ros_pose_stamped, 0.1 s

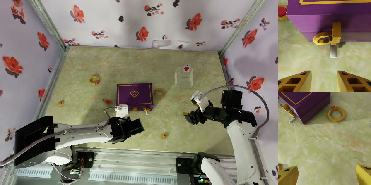R 242 -251 150, 44 54 -72, 77 -64 -1, 68. L 203 78 45, 61 9 -78, 10 -99 -4, 30. Camera -21 -15 784, 47 2 -88, 6 -100 1
right_pose: {position: {x: 0.2422, y: -0.2513, z: 0.1496}, orientation: {x: -0.839, y: -0.394, z: -0.338, w: 0.164}}
right_gripper: {position: 0.0677}
left_pose: {position: {x: 0.2033, y: 0.0780, z: 0.0453}, orientation: {x: -0.944, y: -0.041, z: -0.327, w: 0.034}}
left_gripper: {position: 0.0304}

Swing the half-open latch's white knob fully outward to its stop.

right_pose: {position: {x: 0.2420, y: -0.2510, z: 0.1495}, orientation: {x: -0.839, y: -0.394, z: -0.338, w: 0.164}}
left_pose: {position: {x: 0.2107, y: 0.0694, z: 0.0475}, orientation: {x: -0.940, y: -0.043, z: -0.337, w: 0.013}}
left_gripper: {position: 0.0303}
